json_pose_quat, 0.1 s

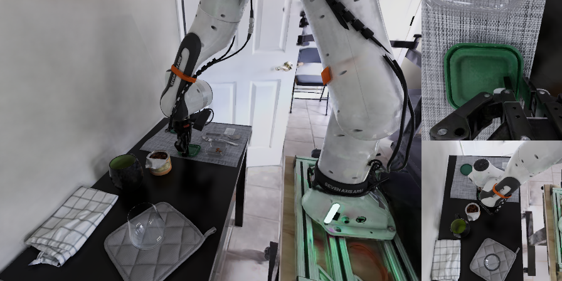R 520 -163 17, 1 0 -100, -6 100 0, 14. Camera 165 511 541, 29 -80 -53, -95 -31 -4
{"arm": {"position": [0.520, -0.163, 0.017], "rotation": [0.003, -0.031, 1.000, -0.001], "gripper": 0.014}}

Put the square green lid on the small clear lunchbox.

{"arm": {"position": [0.517, -0.162, 0.043], "rotation": [-0.001, -0.031, 1.000, -0.002], "gripper": 0.000}}
